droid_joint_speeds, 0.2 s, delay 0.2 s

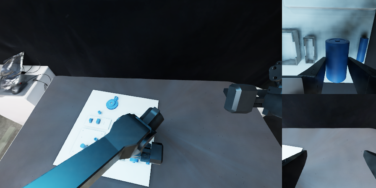R joints 0 68 75 -45 -1 1, 347 -247 301, 79 2 -62, 0 -100 -3, 86. L joints -40 100 68 -59 0 -32, 229 54 62, 0 0 -100, -15 -99 0, 28. Camera 147 39 557, 59 -1 -81, 1 -100 2

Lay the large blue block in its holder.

[0.00, 0.00, 0.00, 0.00, 0.00, 0.00, 0.00, 0.67, -0.28, -0.31, 0.05, -0.01, 0.72, 1.00]
